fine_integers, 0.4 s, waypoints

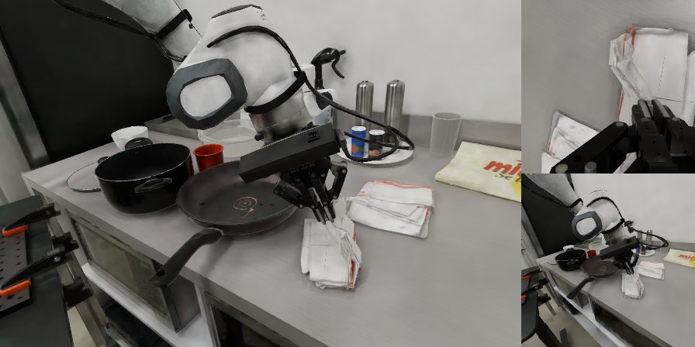R 590 -367 101, 25 -25 -94, -61 70 -35, 9. Camera 261 -674 408, 50 75 -44, 80 -59 -9
59007,-36672,10108,-10426,27657,-4950,859

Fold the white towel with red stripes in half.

54190,-32391,7867,-9086,26447,-7733,7
